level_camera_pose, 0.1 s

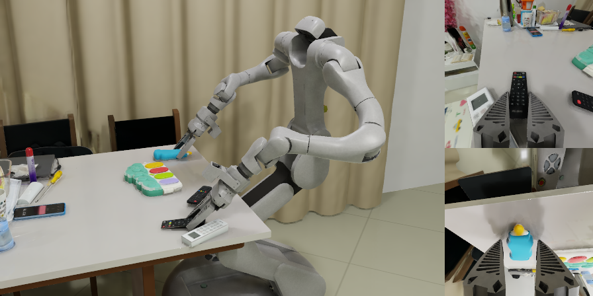R -198 804 2146, -63 76 -14, 21 0 -98, 90. L -102 806 1503, -70 72 -3, -4 0 100, 52. Camera 827, 0 34 94, 100 0 0
R451701786437576486521500402090 L474702626430572497496500600052

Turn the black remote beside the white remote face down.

R451701787437576486521500402093 L474702626430572497496500600045
